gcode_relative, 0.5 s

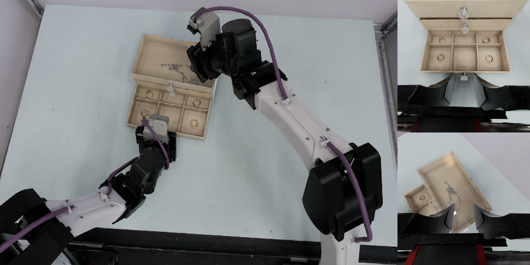R 530 24 123, 56 65 -51, 76 -64 1, 50. L 345 114 27, 89 -11 -44, -11 -99 1, 50. Camera 147 1 753, 28 2 -96, 6 -100 0

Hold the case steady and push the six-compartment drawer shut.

T1 G91 G1 X0.0 Y0.0 Z0.0 A0.0 B0.0 C0.0 S49.7
T2 G91 G1 X45.3 Y-6.0 Z0.6 A-0.1 B-0.3 C0.0 S50.3
